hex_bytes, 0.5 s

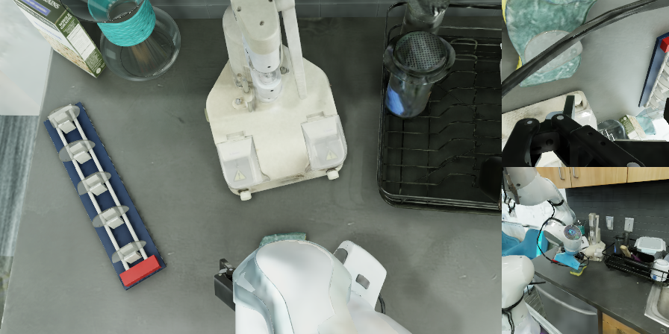R -79 791 127, -50 72 48, -87 -42 -27, 87. Camera 888, -10 95 31, 99 10 0

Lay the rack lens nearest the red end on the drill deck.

7D49838C1754872C92060
